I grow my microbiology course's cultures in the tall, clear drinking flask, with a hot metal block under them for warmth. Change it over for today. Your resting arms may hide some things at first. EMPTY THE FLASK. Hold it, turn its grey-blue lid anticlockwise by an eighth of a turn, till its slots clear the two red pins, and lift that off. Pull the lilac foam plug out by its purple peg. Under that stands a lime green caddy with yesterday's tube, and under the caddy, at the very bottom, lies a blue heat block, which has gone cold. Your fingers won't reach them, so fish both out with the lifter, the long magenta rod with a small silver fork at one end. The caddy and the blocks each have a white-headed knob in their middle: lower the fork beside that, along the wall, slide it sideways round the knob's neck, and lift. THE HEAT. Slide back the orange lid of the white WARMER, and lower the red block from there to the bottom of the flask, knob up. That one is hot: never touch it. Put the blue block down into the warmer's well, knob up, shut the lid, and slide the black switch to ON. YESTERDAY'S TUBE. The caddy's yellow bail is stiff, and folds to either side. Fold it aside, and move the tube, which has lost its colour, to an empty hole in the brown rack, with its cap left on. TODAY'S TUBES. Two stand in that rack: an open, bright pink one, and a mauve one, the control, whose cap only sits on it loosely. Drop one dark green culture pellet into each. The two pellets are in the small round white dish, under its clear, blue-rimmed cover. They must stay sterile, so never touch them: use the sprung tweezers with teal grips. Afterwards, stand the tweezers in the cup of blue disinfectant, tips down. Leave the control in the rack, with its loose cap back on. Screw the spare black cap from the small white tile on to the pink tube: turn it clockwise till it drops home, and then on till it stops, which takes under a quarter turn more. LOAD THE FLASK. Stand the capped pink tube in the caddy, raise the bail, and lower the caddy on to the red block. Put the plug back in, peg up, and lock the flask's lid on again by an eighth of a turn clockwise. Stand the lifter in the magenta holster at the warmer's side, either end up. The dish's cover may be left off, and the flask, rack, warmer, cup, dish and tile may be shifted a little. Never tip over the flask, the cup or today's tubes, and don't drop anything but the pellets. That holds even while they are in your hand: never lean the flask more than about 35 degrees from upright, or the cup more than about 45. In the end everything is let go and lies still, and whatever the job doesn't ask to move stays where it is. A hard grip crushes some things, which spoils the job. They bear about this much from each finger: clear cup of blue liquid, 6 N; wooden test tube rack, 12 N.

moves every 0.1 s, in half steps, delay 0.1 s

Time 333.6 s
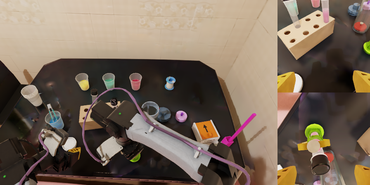C550 R491657321500598520435485575068 L442656322548549572583500444068

R499524492505502484500
R501528492503502484500
R503530492501502484500
R506530495501502486500
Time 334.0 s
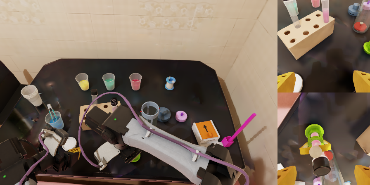C550 R490657320502597523435484574068 L442656322548549572583500444068

R504526498499502486500
R504524502499500488500
R502520504497500490500
R502520502497500490500
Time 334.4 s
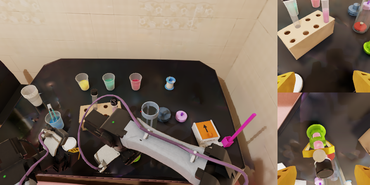C550 R490658319504597524435485575068 L442656322548549572583500444068

R502520502497500490500
R502516502497500492500
R502508500
hold
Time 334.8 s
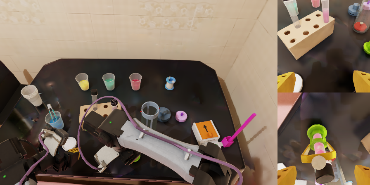C550 R490661319507597522435488575068 L442656322548549572583500444068

hold
hold
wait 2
R504510500497498494500
R506520499495494490500
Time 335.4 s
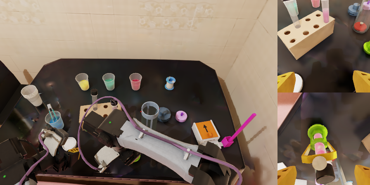C550 R490661319508597522435489575068 L442656322548549572583500444068

R508534499493494487500
R510542497491492485500
R512542497491492485500
R514540495491494485500
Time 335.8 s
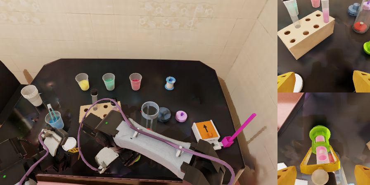C550 R490666319514597519433495574068 L442656322548549572583500444068

R512528497493494489500
R510518497495494492500
R510510497497496494500
R510510497497496494500
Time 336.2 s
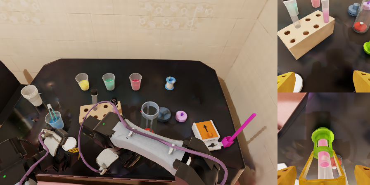C550 R491669319517597518433498574068 L442656322548549572583500444068

R510510497497496494500
R510510497497496494500
R508508497498496496460
R506506497498496498460
R502502500498498498460
R502502500500500500460
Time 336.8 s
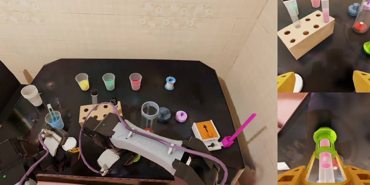C550 R492669319518597517431500573044 L442656322548549572583500444068

R502502500500500500460
R502502500500500500460
hold
hold
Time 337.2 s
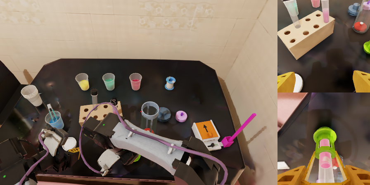C550 R492669319519597518431500572044 L442656322548549572583500444068

R495512490492502503490
R490522481486502503490
R492530481480504506490
R494536482476504506490
R499528484467502517490
R501522484460500526490
R505518488451502534490
R509518491449502537490
R515520491449502535490
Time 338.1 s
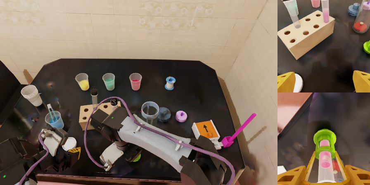C550 R494668321506600505431500573044 L442656322548549572583500444068

R519522488448500531490
R519522492454498526490
R516522495460498522490
R514522495467498517490
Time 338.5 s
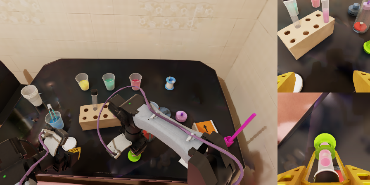C550 R496667323488599489432500573044 L442656322548549572583500444068

R512522497473498512490
R510520499479500510490
R508518503483500508490
R506514501488500503490
